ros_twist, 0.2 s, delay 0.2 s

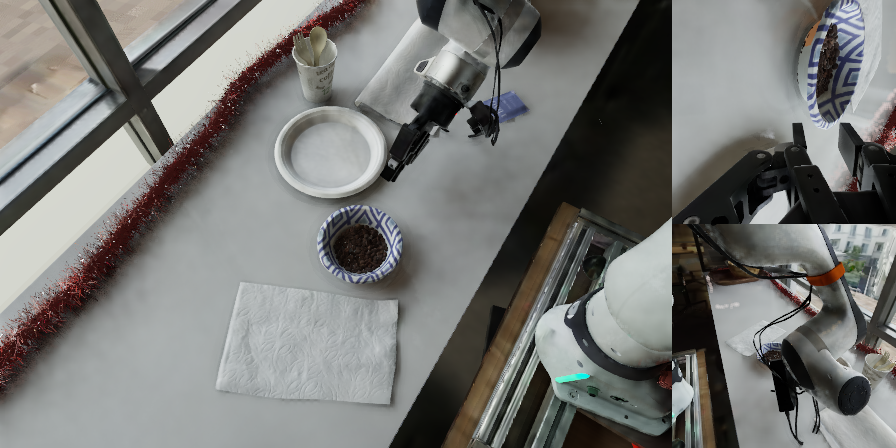R 408 -82 75, 12 80 -59, 3 59 81, 30. Camera 247 339 750, 25 -37 -89, -84 -54 -1

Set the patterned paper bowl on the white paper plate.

twist: {linear: {x: -0.025, y: 0.014, z: -0.010}, angular: {x: 0.06, y: 0.03, z: 0.00}}
gripper: {position: 0.030}
